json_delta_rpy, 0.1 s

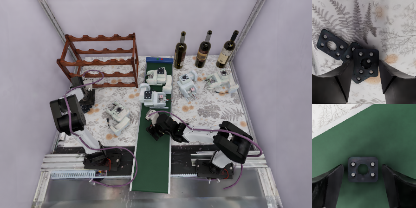R 186 34 50, 37 67 -64, 87 -49 0, 69. L 339 469 26, 40 17 -90, 9 -99 -15, 46. Camera -166 -5 987, 48 4 -88, 7 -100 0

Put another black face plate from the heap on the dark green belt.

{"right": {"rotation": {"roll": -0.1, "pitch": 0.0, "yaw": 0.0}, "grip": 0.63}, "left": {"grip": 0.37}}
